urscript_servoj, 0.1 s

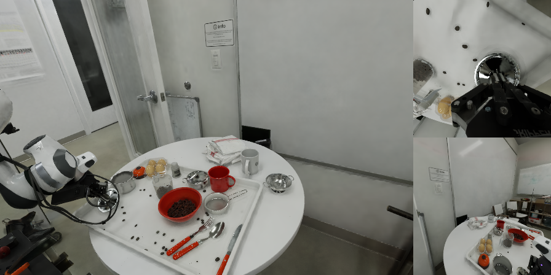R joints 63 51 -29 -136 -17 198 32, 445 246 56, 36 -4 -93, -48 85 -22, 3. Camera 137 -514 610, 73 52 -44, 53 -84 -11
servoj([1.0915, 0.8951, -0.5061, -2.3739, -0.2931, 3.4546, 0.5526])
rq_move(247)

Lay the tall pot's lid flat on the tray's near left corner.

servoj([0.6621, 0.7300, -0.1725, -2.2827, -0.4045, 3.0984, 0.4567])
rq_move(255)
